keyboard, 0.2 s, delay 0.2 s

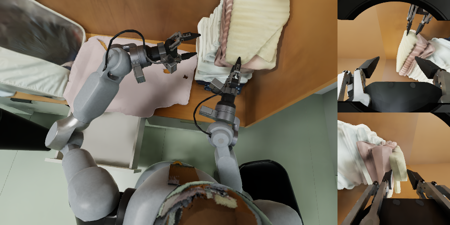R 267 583 393, 29 -14 95, -4 -99 -13, 41. L 104 509 415, 97 -3 22, 3 100 1, 96. Camera 1280, 0 95 30, 100 0 0

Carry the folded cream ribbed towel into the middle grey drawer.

R> a1 r9 s1 x41 L> d10 w12 x5
